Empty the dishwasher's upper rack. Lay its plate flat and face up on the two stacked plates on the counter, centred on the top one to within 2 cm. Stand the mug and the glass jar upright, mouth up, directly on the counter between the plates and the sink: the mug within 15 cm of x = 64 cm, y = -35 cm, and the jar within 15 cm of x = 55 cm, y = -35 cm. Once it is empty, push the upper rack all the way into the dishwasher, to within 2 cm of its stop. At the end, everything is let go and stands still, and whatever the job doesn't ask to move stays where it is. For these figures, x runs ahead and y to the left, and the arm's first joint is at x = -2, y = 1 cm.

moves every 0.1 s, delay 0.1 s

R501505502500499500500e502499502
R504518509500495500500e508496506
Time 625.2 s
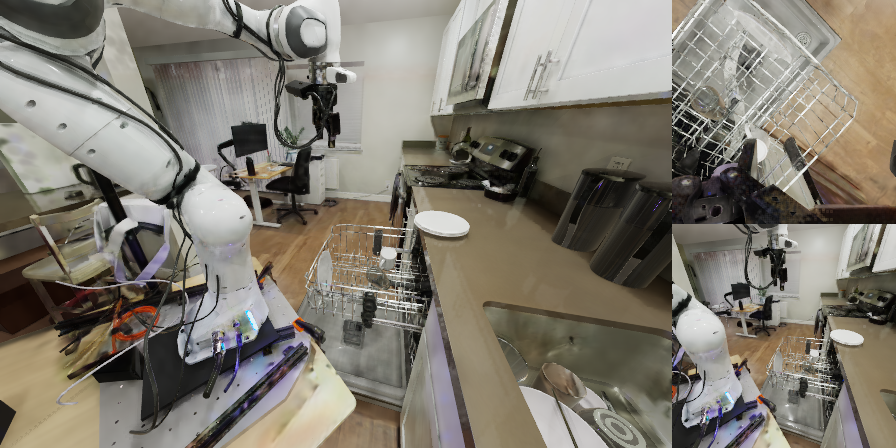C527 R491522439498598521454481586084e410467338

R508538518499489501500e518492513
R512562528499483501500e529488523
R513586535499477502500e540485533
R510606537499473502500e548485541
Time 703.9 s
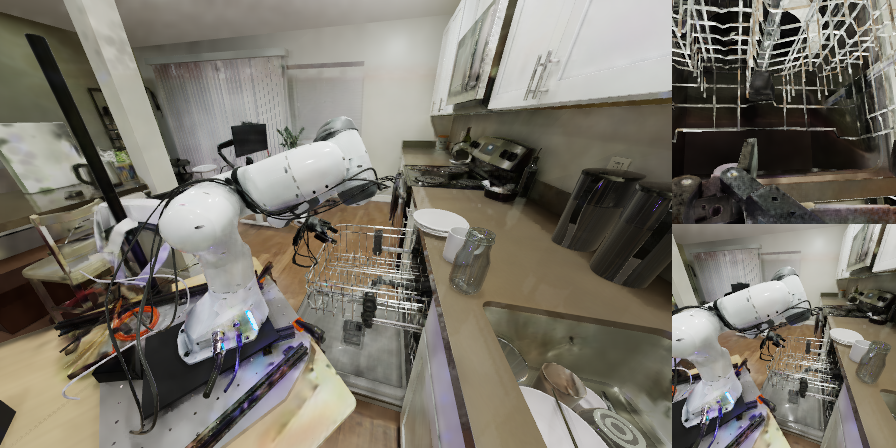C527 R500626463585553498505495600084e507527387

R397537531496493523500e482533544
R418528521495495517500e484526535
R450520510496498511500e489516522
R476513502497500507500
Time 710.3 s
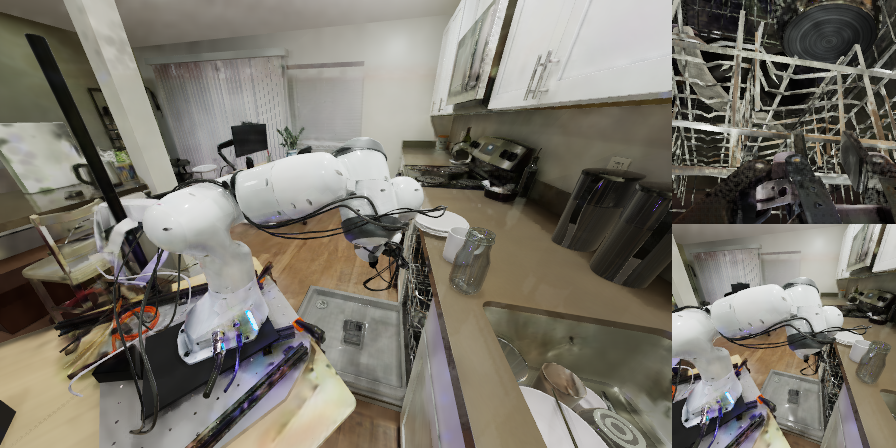C527 R583652444568574502499498600025e515533352

R528502493498498496500
R527502493497498496500
R526502494497498496500
R525502494497498496500
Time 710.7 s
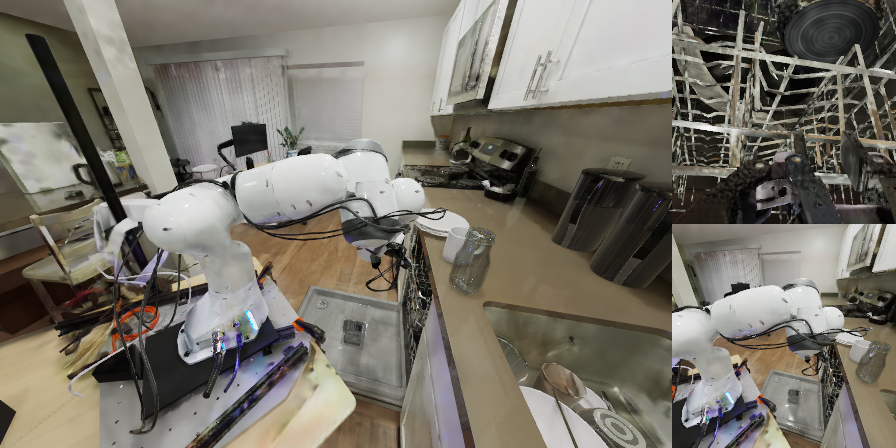C527 R586652444568574502499498600025e515534352

R523502494498498496500
R521502495498498496500
R519502495498498496500
R519502495498498496500
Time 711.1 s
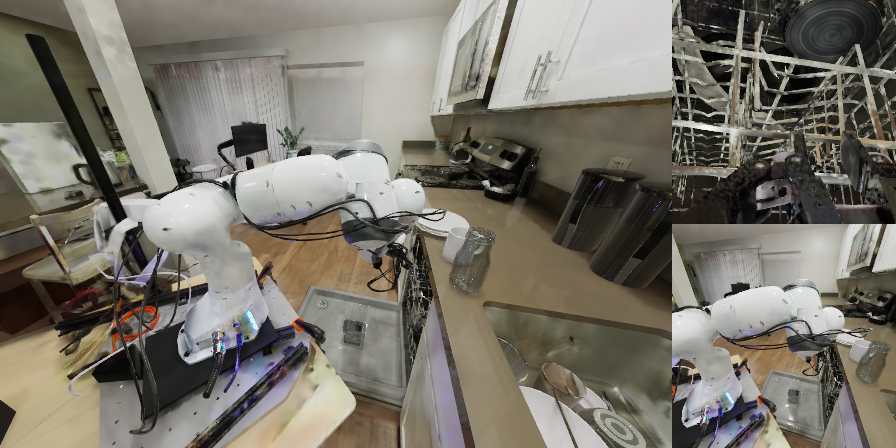C527 R587652443568574502499498600025e515534352

R519502495498498496500
R519502495498498496500
R519502495498498496500
R519502495498498496500
R519502495498498496500
R519502495498498496500
R519502495498498496500
R519502495498498496500
R519502495498498496500
R510502498497498496500
R501501500497498496500
R490499503497498496500
R479496506497498496500
R469489507497499496518
R462483506498499496518
R461475504498500496535
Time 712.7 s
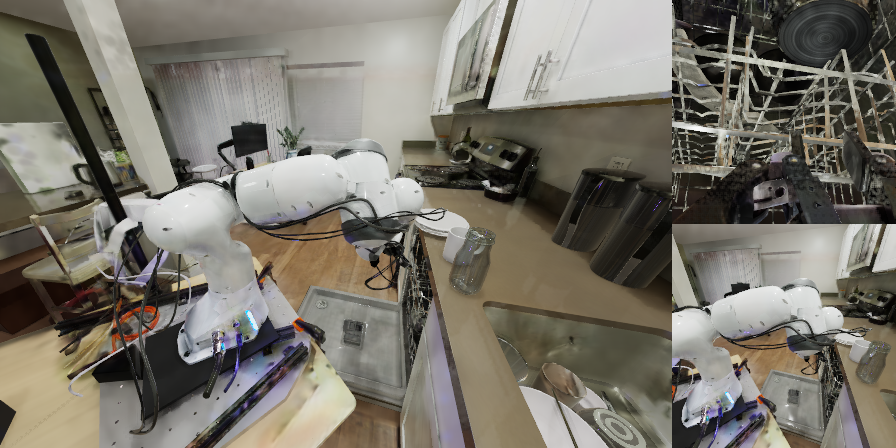C527 R583651447568573503497498600033e515533352

R463469500498501496525
R466467496498501497532
R468468492498502497522
R474475489498502498519
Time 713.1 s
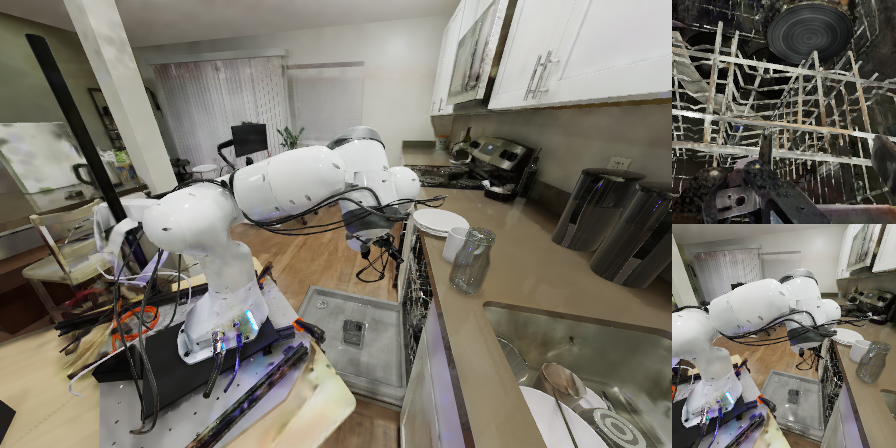C527 R574643451569572504496498600069e514528352

R479482487498502498510
R486490486498502498506
R490495486498502498500
R493498487498502498500
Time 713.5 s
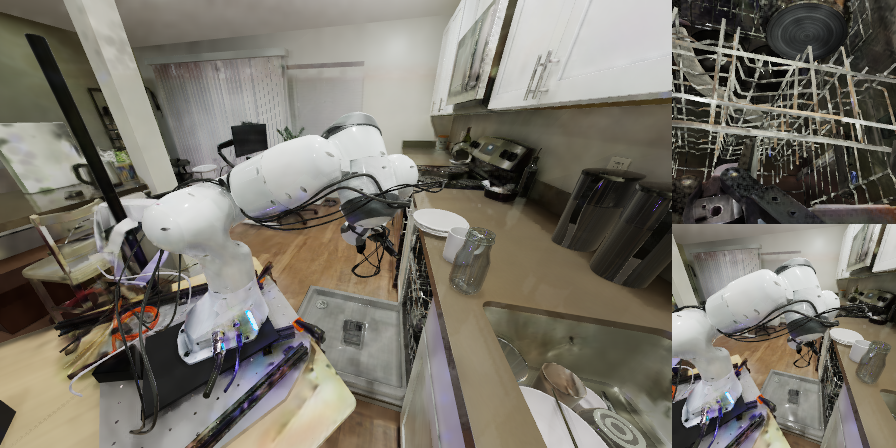C527 R570637451569572504495499600084e513523352

R494499488499502498500
R494499489499503498500
R494499489499502498500
R495499492
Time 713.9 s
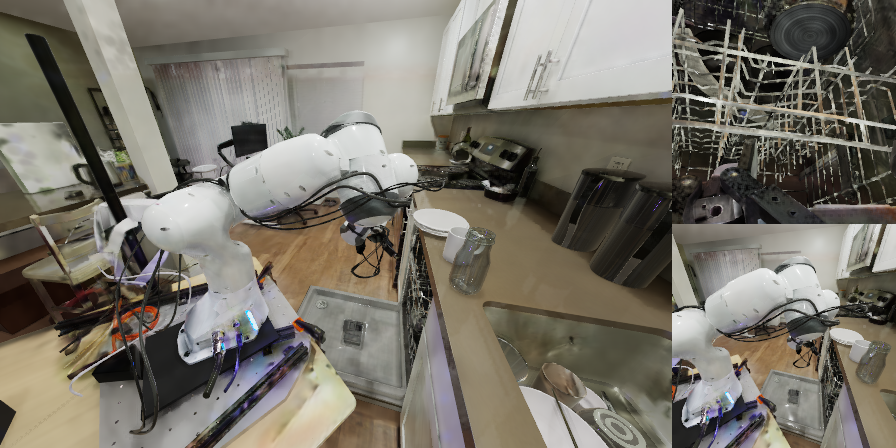C527 R569638450569572503497499600084e513522351

R497498495
R499498497
R501498500
R502499501
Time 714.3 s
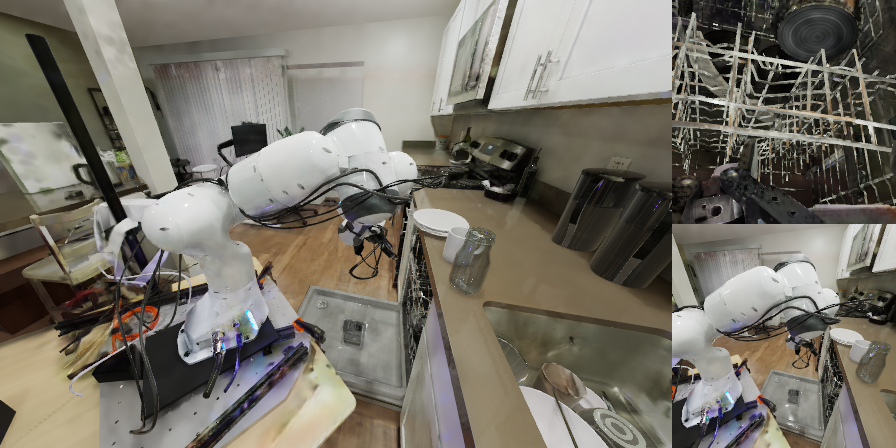C527 R568637448570572502498500600084e512521351

R502500502
R501501502
R501501501
R500502501
